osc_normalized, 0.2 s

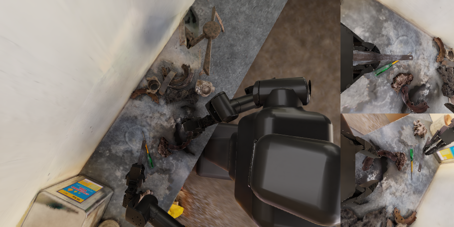R 253 -101 109, 47 27 -84, 40 -91 -6, 76. L 501 142 84, 6 -44 -90, -99 8 -10, 24. Camera 330 -41 1087, 2 -16 -99, -99 -12 0

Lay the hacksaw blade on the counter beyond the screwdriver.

[-0.010, 0.096, -0.054, -0.029, 0.130, 0.092, -0.48, 0.113, 0.017, -0.064, -0.010, -0.013, 0.174, 1.00]
